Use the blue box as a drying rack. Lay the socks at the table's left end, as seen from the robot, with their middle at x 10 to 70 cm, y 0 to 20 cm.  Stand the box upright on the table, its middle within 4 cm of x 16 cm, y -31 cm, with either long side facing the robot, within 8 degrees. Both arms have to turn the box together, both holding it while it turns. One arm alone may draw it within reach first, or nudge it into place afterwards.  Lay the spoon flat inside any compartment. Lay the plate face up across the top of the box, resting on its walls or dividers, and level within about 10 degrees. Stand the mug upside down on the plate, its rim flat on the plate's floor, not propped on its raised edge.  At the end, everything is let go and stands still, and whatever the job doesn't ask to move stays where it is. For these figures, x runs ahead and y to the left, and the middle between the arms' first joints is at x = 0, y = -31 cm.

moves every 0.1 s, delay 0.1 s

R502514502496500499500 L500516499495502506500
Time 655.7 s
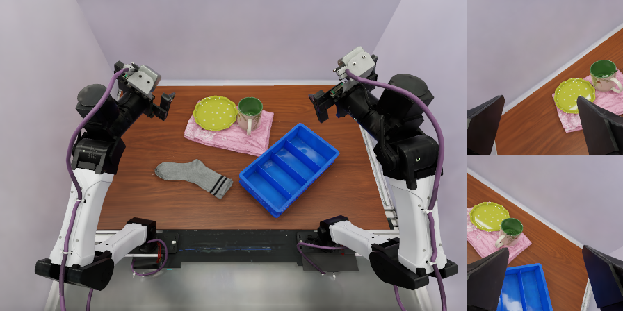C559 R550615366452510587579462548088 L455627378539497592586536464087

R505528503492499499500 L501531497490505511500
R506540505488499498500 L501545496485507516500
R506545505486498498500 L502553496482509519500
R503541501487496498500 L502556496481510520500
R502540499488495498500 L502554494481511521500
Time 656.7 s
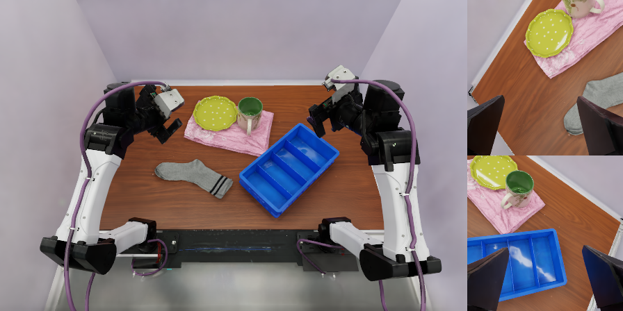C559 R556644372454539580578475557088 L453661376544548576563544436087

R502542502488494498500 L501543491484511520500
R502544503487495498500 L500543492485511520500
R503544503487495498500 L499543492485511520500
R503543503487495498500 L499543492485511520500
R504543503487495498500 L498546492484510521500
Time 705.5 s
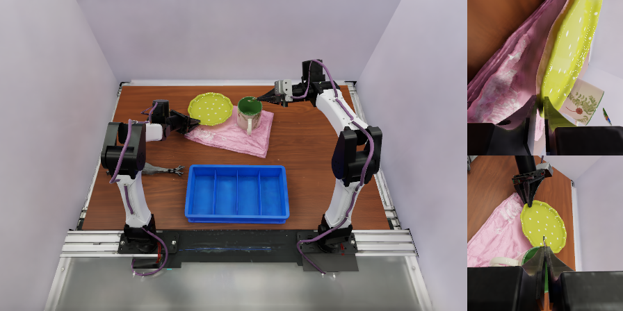C559 R521676405402520500488443582001 L463722427543564563530424557008

R488462470492523501500 L485426511509504497493
R487468477492525501500 L484425510509504497493
R491478484490528501500 L485426507508505497493
R494482488489530501500 L485428504506505498493
R497484489488531501500 L486430500506506498493
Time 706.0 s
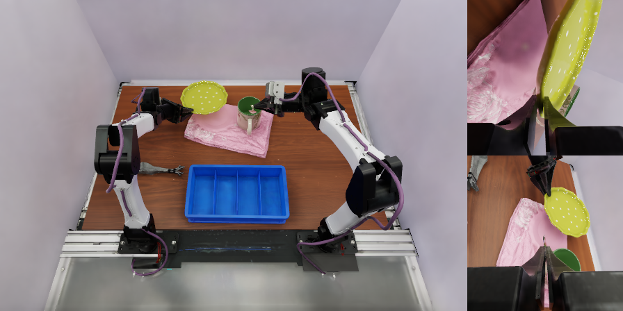C559 R515668391405525519506456590001 L457707430543563565529422556008

R499484489489531502500 L485433489506507498493
R501483490489531502500 L484437480506509497493
R505488490489532502500 L485445468506511497493
R507491490488532501500 L486451461506512497493
R510494489487532501500 L489458455506513497493
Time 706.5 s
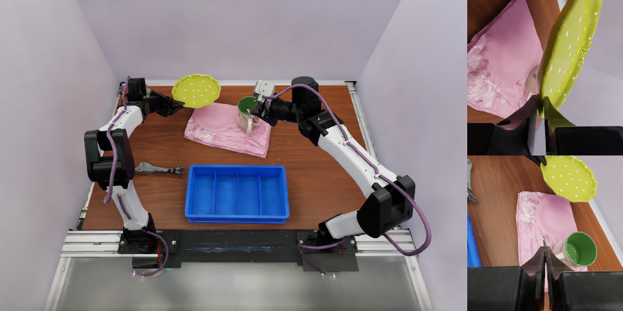C559 R510665384415532542533470590001 L450695427544563564531422555008

R511496489486532501500 L492466449506514497493
R514494489487533501500 L494475445503515496493
R515491490488533501500 L495480445502516496493
R517484490490533502500 L496482445502516495493
R518480491492533503500 L498483444502516495493
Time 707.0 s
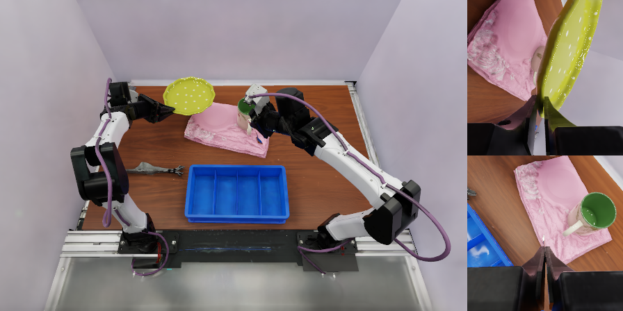C559 R510670377433548557558485580001 L444689413549561562536421549008

R520482490492533504500 L503484442502517494493
R522486489492533504500 L507484441502519494493
R523490488491533503500 L512486440502520493493
R524491488491533503500 L515489439501521492493
R524493487490532502500 L519492438501521491493
